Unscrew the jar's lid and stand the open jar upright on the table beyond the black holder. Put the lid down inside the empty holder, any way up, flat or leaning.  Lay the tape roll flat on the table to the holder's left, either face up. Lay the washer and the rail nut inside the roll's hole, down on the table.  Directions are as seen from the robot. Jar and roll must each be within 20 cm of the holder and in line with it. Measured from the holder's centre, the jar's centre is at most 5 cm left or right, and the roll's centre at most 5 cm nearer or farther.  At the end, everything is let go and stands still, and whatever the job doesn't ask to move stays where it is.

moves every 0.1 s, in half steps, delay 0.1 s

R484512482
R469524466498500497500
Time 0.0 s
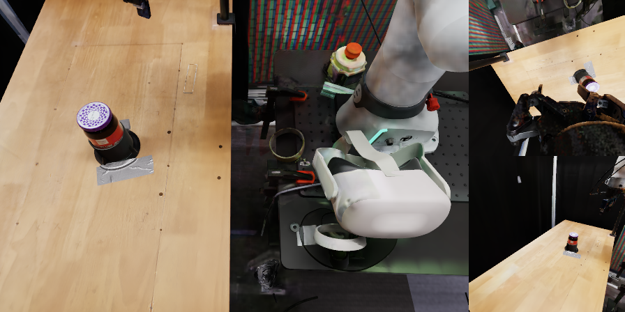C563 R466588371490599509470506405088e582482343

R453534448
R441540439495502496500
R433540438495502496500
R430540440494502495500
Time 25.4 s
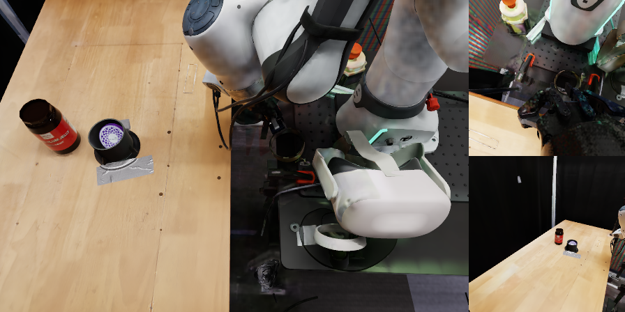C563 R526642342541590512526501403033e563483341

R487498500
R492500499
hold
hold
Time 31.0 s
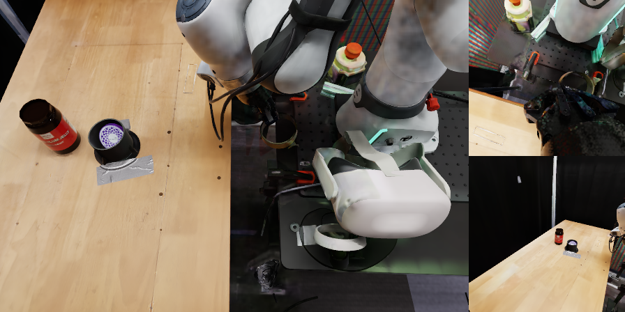C563 R523641345540591511526500403004e563483342

R499496498
hold
hold
hold
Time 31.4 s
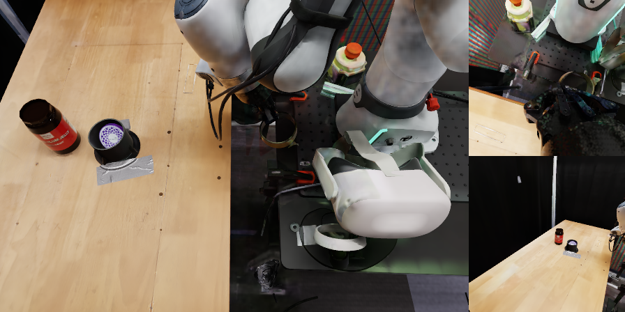C563 R523640345540591511526500404004e564483342

R476492495
R452482489
R430474483
R417472480
R413478478502500499496
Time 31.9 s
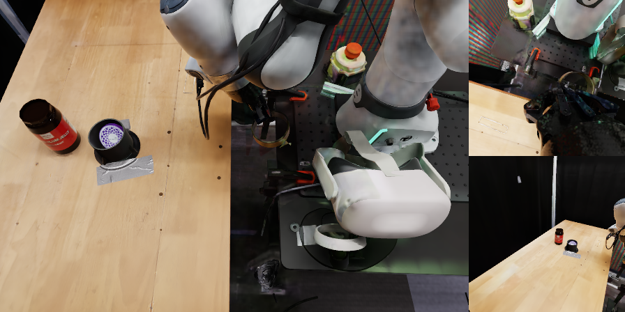C563 R517637344539591511526500404004e564483342

R413486478502502499496
R412496473502502499496
R413502471501504502496
R413510468
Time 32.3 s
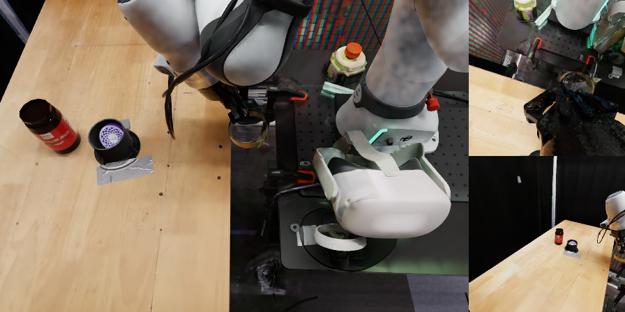C563 R504632340537592511528500404004e561483342

R414514465504506502496
R414518465505506504496
R412520463504506505496
R412522463504506505496
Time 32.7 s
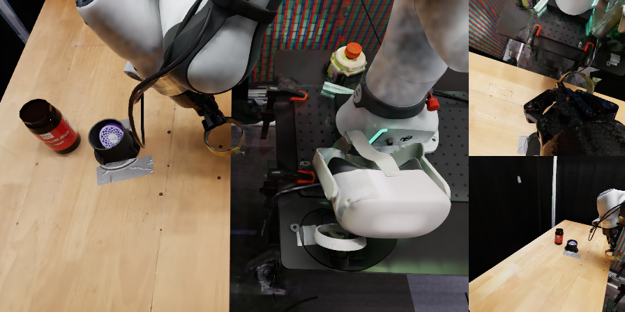C563 R492631335534593511528501404004e554485341

R411522465504506505496
R409522466505506506496
R409524469506506505496
R409524469506504505496
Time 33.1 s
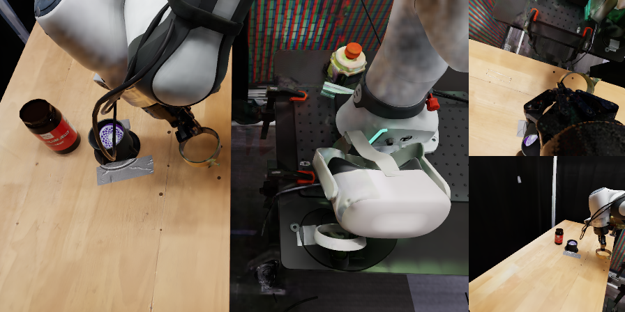C563 R480631329530595510527502404004e547487340

R408526471506504505496
R407526473508504507496
R406526475508504507496
R406526475509504506496
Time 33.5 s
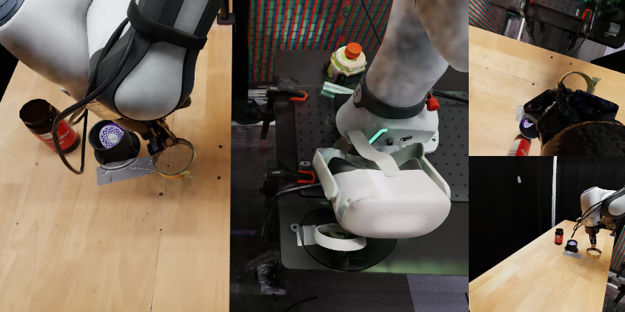C563 R468631323526596510527502404004e540491339

R408526474509504506496
R405528474509504506496
R405528474508504507496
R405530474508504507496
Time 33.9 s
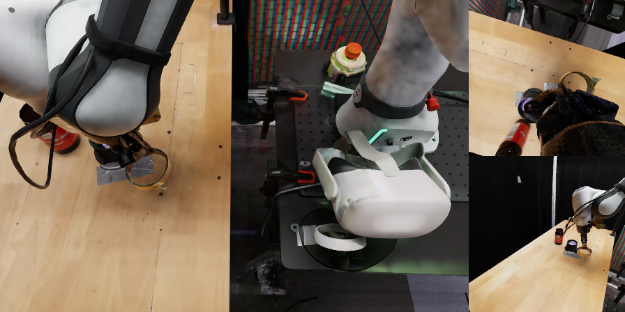C563 R456630317522597510527504404004e533495337

R404530475508504507496
R405534477508504507496
R405540477508506507496
R409556479509506506496
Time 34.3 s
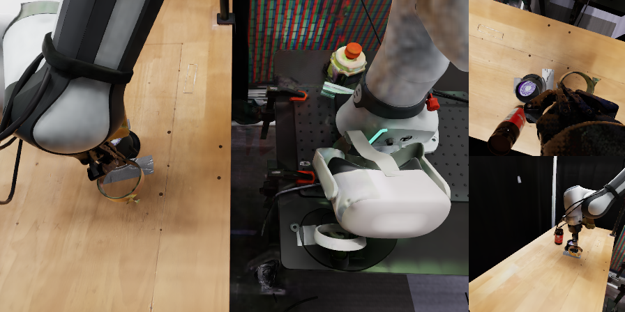C563 R443631312518598510527505404004e526500336

R414570482509506506496
R429586489508504504496
R443594498510504503496
R455588504510504503496
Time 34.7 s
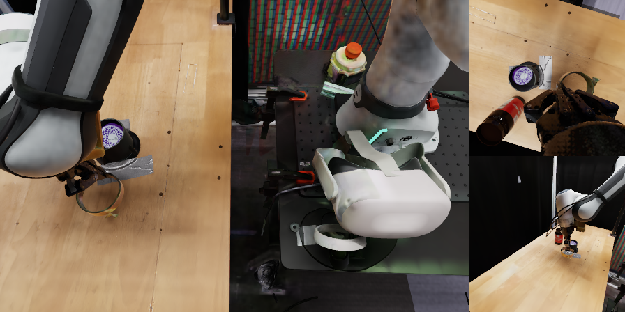C563 R434636307516598510526506404004e519506334

R462582509508504504496
R467572510506504505496
R471564512508504507496
R474554512508504507496
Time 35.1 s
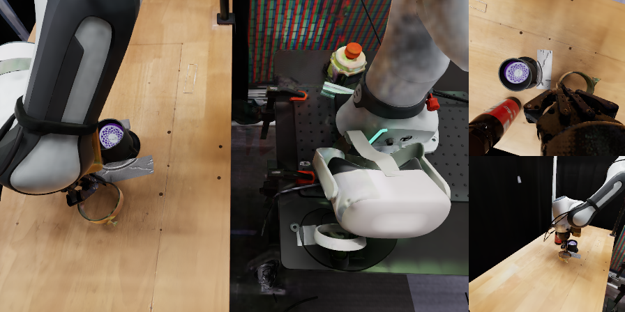C563 R431644306518598511526506404004e514512332

R477550512508504507496
R477548512508504507496
R478544514508504507496
R478546514506504505496
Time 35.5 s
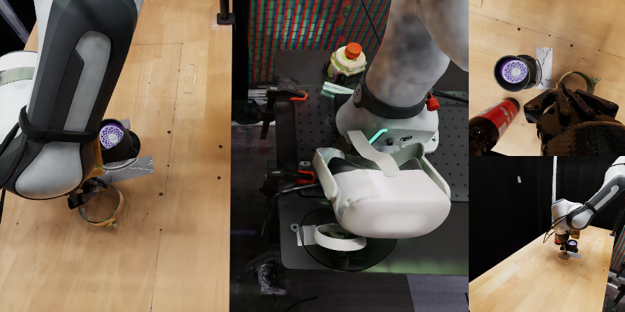C563 R431646306518598511526506404004e512514332

R480546513506504505496
R481548514506504505496
R481548514508504507496
R481544514506504508496
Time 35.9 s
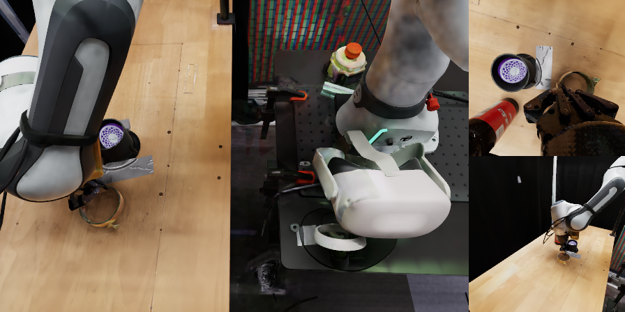C563 R430648306518598511526506404004e512516332

R481540514506502508496
R482536513508502507521
R484534515506502505521
R484532515506502505520
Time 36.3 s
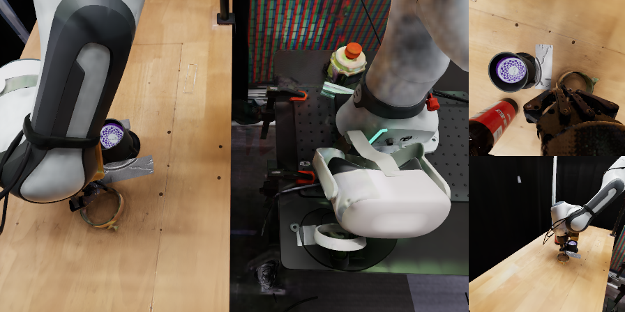C563 R430649305517598511526506404010e511516332

R485534516506504505510
R487532512506504505500
R492524506
R496512501
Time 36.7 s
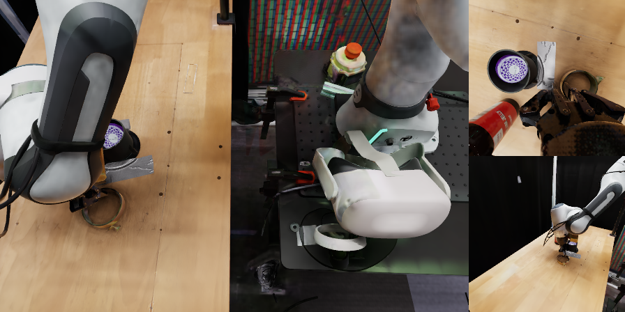C563 R428653307516598513525509403025e510518331

hold
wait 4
R500490500
R500482500
R500460500
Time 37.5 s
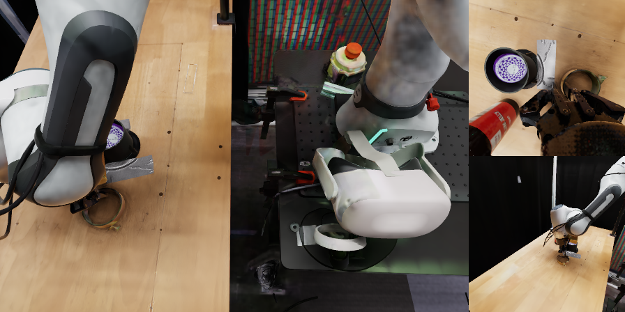C563 R428653307515598514524510403025e510519331

R503440500
R523414498500502493508
R545392494500504487508
R575406483499508478507
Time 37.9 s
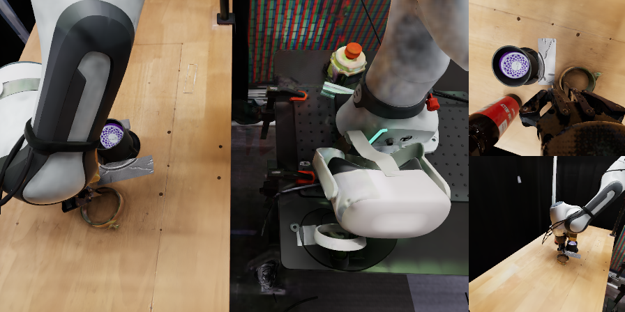C563 R426648307514598514524511403030e511517331

R597428472498510474500
R610458467496512471500
R620478467496514468500
R623486467496514468500
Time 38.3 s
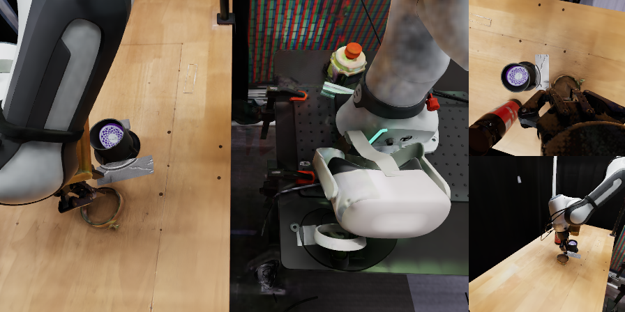C563 R435640303524596514521509403033e514512330

R622484469496514468500
R622480469496514468500
R622478469496514468500
R620476467494514469500
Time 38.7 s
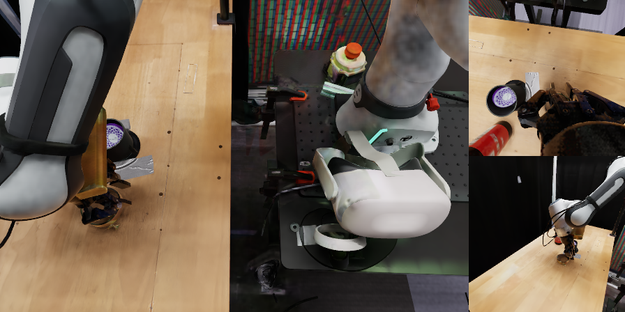C563 R448641299538592512515506401033e515512330

R620474467494514469500
R620474467496514468500
R622472469496516468500
R620474470496516468500
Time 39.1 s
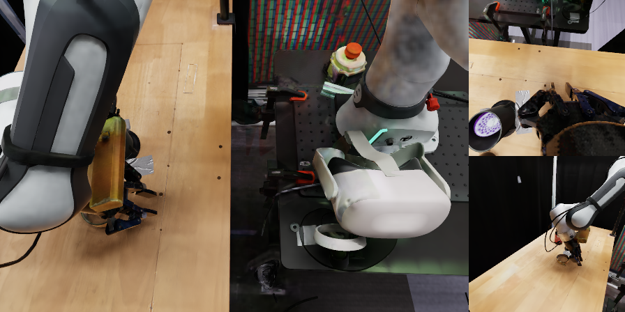C563 R461642294551586508510504401033e515512329

R618476471494514469500
R618476474496514471500
R619478475496514471500
R620480480495514474500
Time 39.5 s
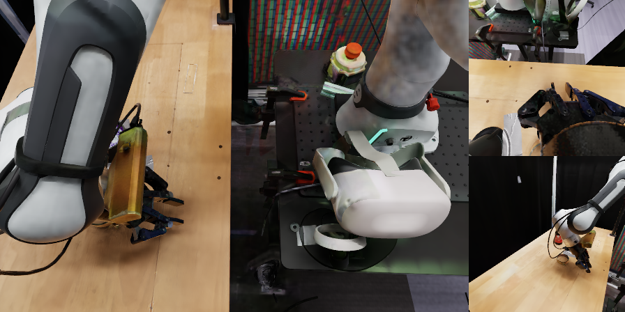C563 R475643290562578504504503400033e515512329

R620480483495512474500
R619482485495512476500
R619482488495512476500
R617482492496512478500
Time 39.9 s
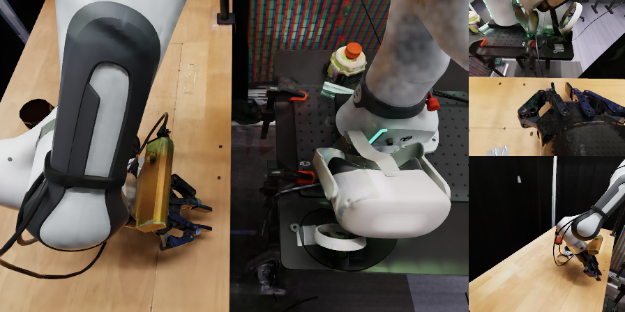C563 R489645287571570501500502400033e515512328

R615484496496512481500
R607486499496512485500
R596488501494510489500
R583486500494510492500
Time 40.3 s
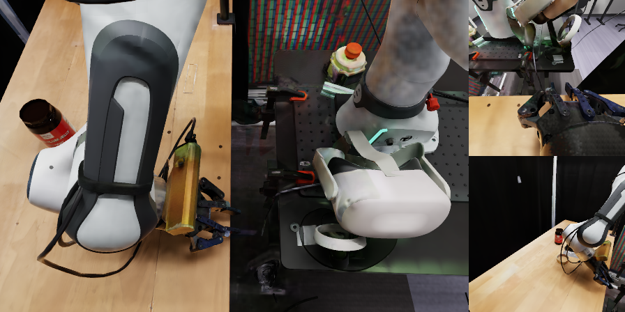C563 R503648287577563499497503400033e515512328

R562480499495508496500
R553478500495508496500
R547478500495506496500
R546478498495506496500
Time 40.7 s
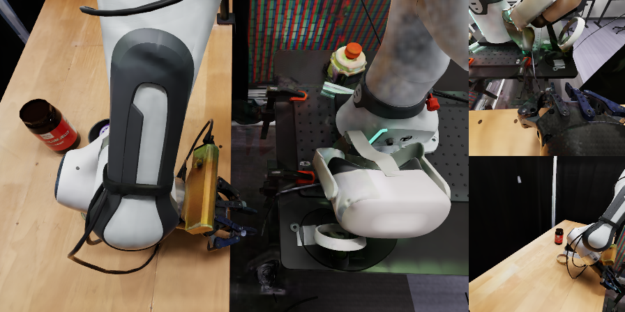C563 R510649287579561498495503400033e516511329

R543480498493506498500
R540480497493506498500
R539480498493506498500
R539478498493506498500
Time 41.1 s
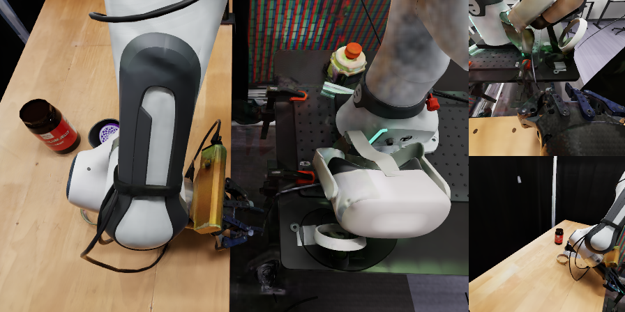C563 R513650288580560498494504400033e516511329

R538478497493506498500
R532476496493506500500
R525474496493506500500
R522474496493504500500
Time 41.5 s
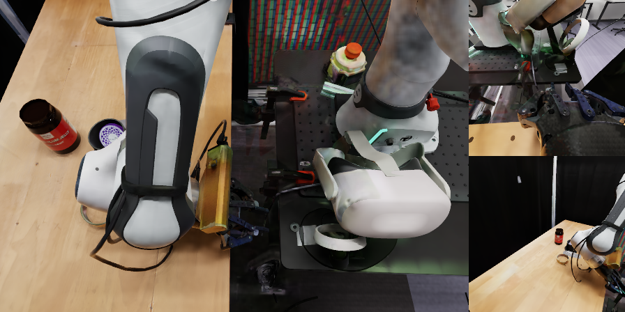C563 R516651288581559497493504400033e516511329

R519472496493504500500
R519474496493504500500
R517476500493504500500
R514482502
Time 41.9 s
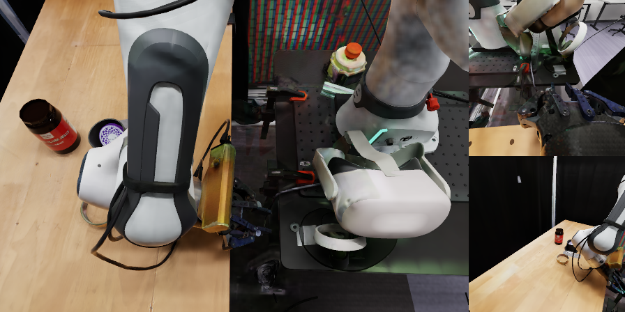C563 R517649287581559495492503400033e517509330

R508490504
R504498502
hold
R499506496
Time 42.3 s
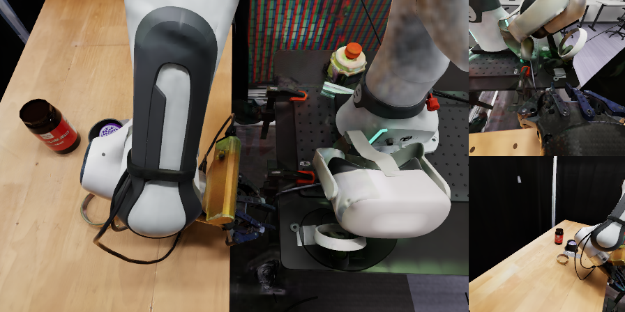C563 R518647288580559493491501400033e519507331

R498504497
R498504497
R498504497
R498504497
R498504497
R498504497
R498504497
R498504497
R495504496
R496502498
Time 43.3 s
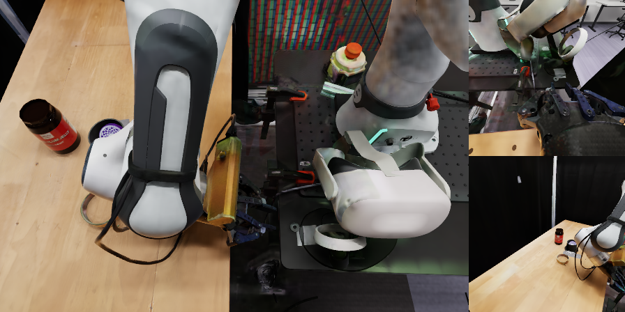C563 R519647288580559493491500400033e519507331

hold
hold
hold
hold
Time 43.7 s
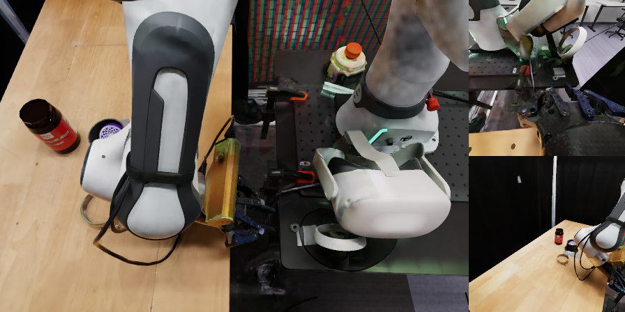C563 R518648287581559493491500400033e519507331

R526506498
R548512497
R548512497
R554516499
R551516502
R550516503
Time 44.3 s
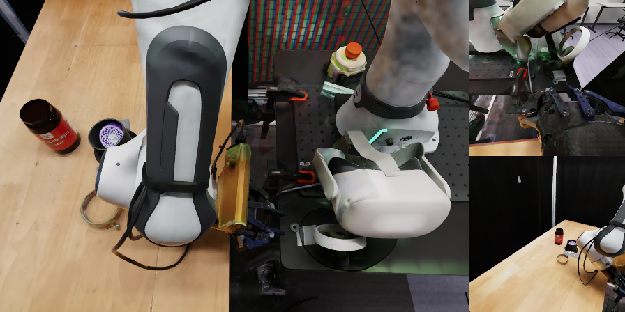C563 R525650286581558493491501400033e519508329

R542514503
R535514504
R531512504
R528512504
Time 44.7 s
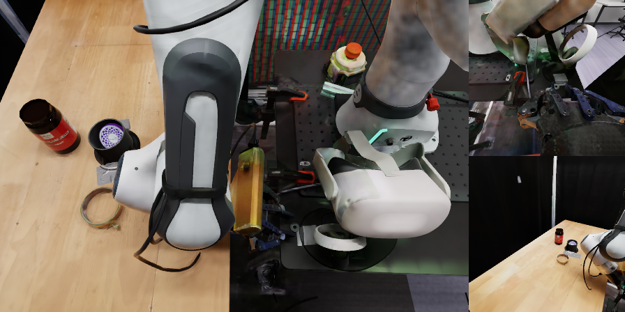C563 R529652286581558493491501400033e519508329

R525512504
R521510504
R518512504
R515516504
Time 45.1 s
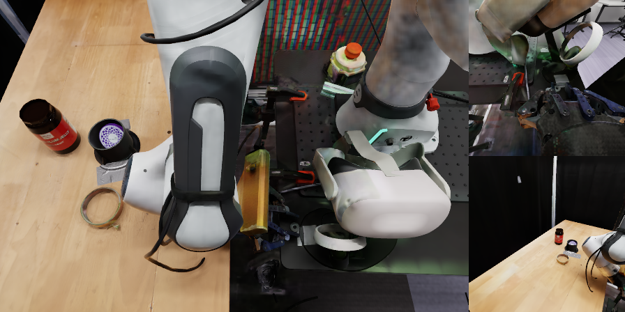C563 R531654286581558493491501400033e518508328

R512512503
R511508504
R510504503
R508502504
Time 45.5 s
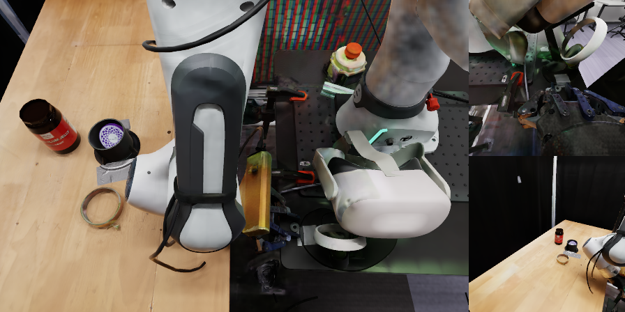C563 R532655285581558493491501400033e518509328

R508500504
R508500504
R505498504
R504496502
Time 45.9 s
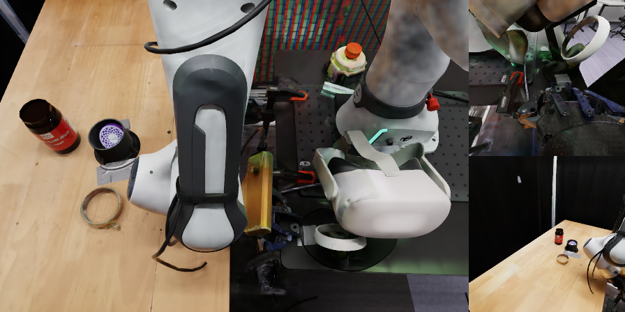C563 R533656286581558493491501400033e518509328

R501496502
R498496501
R498494501
R498494501
R498496501
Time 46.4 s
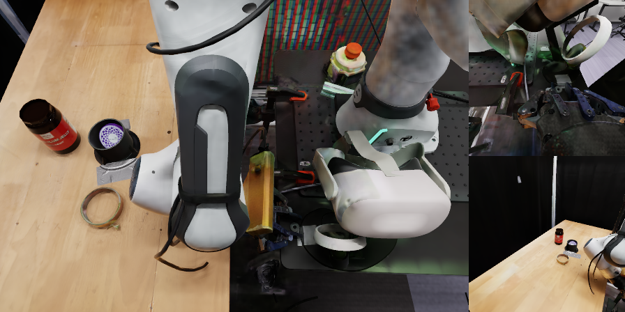C563 R533656286581559493491500400033e518509328

hold
hold
R500502500
R500504500502498499500
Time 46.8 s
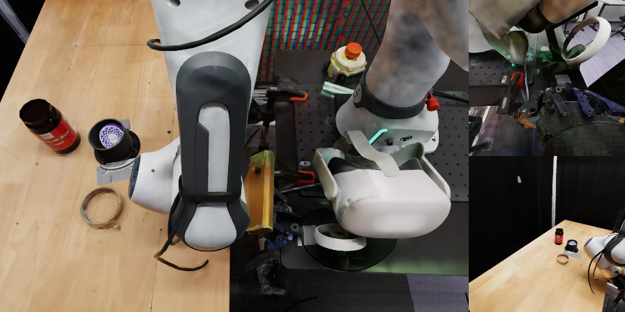C563 R533655286580559493491500400033e518508328

R500506500
R500508500
R500510500
R500512500
R500512500
R500514500
R500516500
R500518500
R500518500
R500520500
R500520500
R499520498
R499520498
R497518500
R497518500
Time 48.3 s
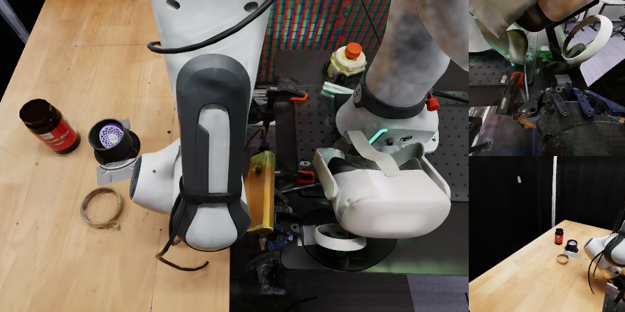C563 R533656286580559493491500400033e518509328

R497518500
R497516500
R496512501
R494512502
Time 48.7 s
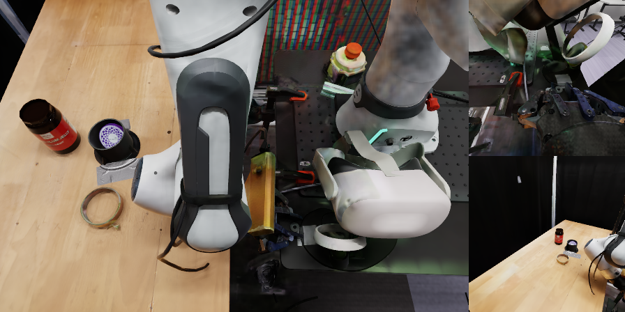C563 R533657286581559493491500400033e517509328

R494512502
R494510502502498499494
R494510502502498499494
R494508502502498499490
R495508504502500499495
R495506504502500499490
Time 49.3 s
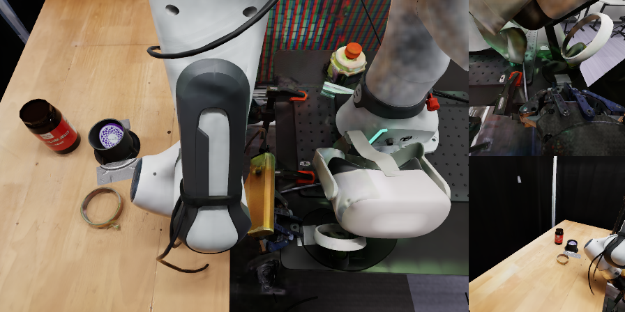C563 R533657285580559493491500400024e517509328

R496504505502500499494
R496504505502500499479
R496506505502500499481
R496506505502500499481
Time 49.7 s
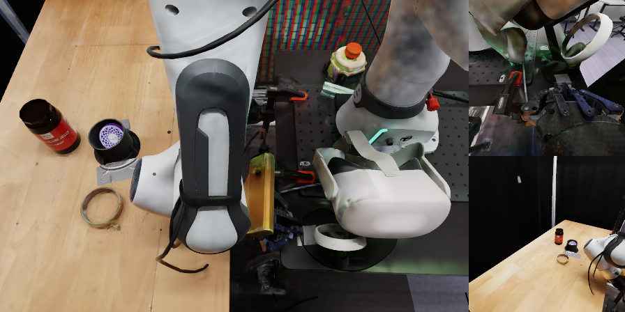C563 R533657285580559493491500400019e518509328

R496506505502500499481
R496506505
R496506505
R496506505
R496506505
R496506505
R496506505
R496506505
R496496505
R494488505
R489470506
R485454506
R470430507
R460408510
R448400511
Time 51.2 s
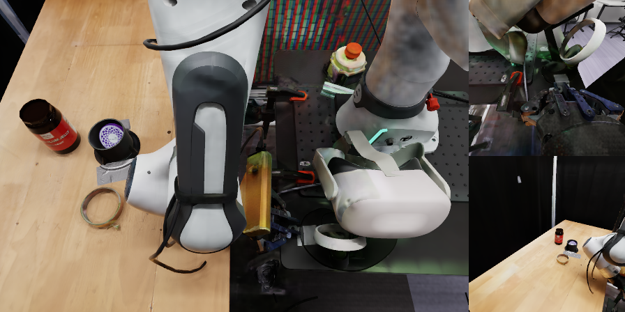C563 R531654285581559493491500400019e519508328

R445400514
R462424513
R480448513
R497468512506500498490
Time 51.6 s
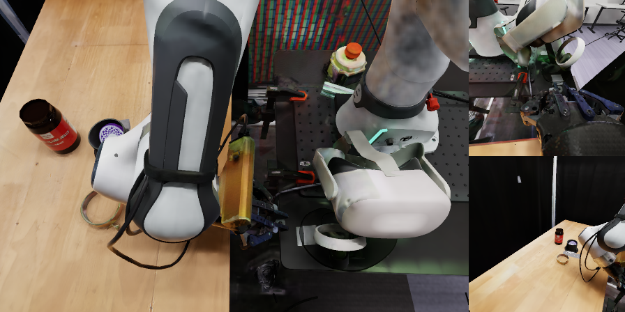C563 R523643285580559492491498400019e523503330

R504478512506500498490
R504480509506500498490
R504480509506500498490
R503480508
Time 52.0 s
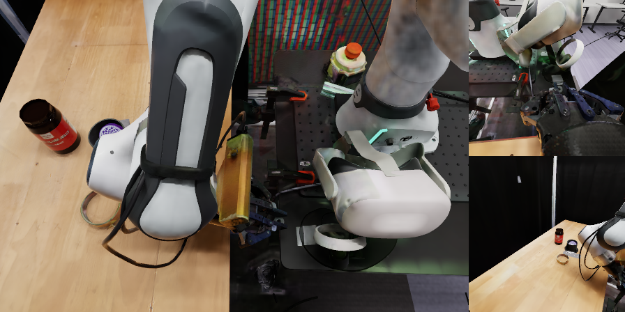C563 R523642286580559493491499400019e524502331

R502484506
R501488504
R501494502
R504500502
